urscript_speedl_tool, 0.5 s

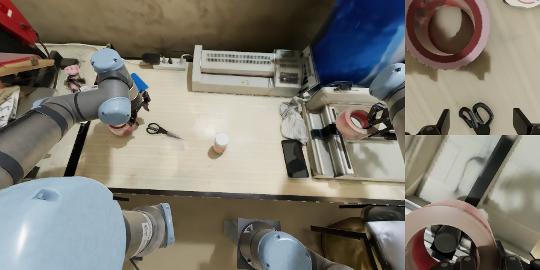R 585 573 252, 0 100 1, 46 1 -89, 25. L -250 676 360, 0 100 0, 46 0 89, 74. Camera 766, 1 92 38, 100 -1 0

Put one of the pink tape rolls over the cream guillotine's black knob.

speedl(in_tool([0.000, 0.001, 0.019, 0.00, 0.00, 0.00]), a=5) # right
rq_move(254) # right
speedl(in_tool([0.000, 0.000, 0.000, 0.00, 0.00, 0.00]), a=5) # left
rq_move(39) # left
